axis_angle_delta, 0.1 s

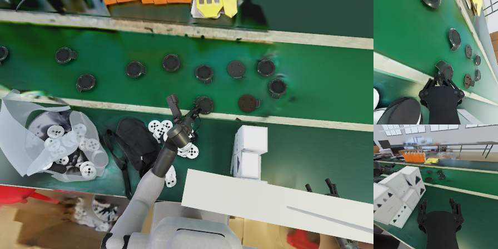R 253 -441 207, 89 35 -29, 36 -93 -3, 72. L 550 38 25, 66 -23 -71, 38 -72 58, 14. Camera 222 43 1205, 20 3 -98, 11 -99 -1

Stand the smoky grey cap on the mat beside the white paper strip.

left position: 0.0 0.0 0.0; rotation: -0.14 0.84 -0.52 0.2; gripper: 0.6
